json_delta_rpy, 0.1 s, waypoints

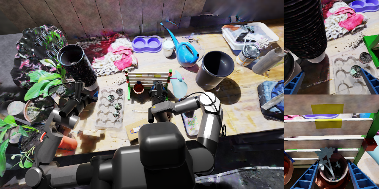R 494 -107 133, 87 -10 -49, -11 -99 0, 54. L 455 340 237, 78 -17 -60, -23 -97 -2, 101. Camera 19 30 1137, 39 -2 -92, -9 -100 -2

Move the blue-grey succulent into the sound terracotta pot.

{"right": {"position": {"x": -0.1, "y": 1.2, "z": -8.7}, "rotation": {"roll": 0.0, "pitch": 0.3, "yaw": 0.1}, "grip": 0.13}, "left": {"position": {"x": -0.3, "y": -1.0, "z": -0.5}, "rotation": {"roll": 0.1, "pitch": -0.3, "yaw": 0.1}}}
